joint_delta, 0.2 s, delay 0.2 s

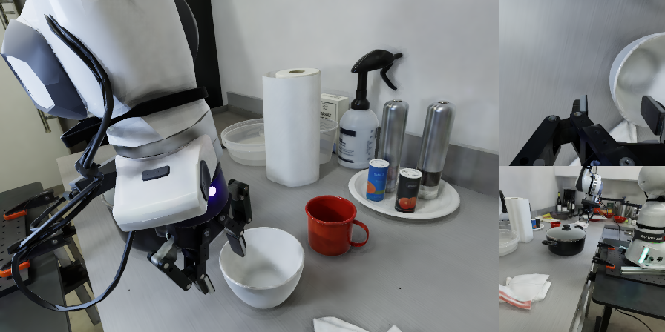R joints -37 23 -11 -128 31 153 2, 380 -414 117, 19 5 -98, 96 22 20, 58. Camera 262 -668 396, 50 74 -44, 80 -59 -9

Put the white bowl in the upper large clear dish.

R494487514487518512482499
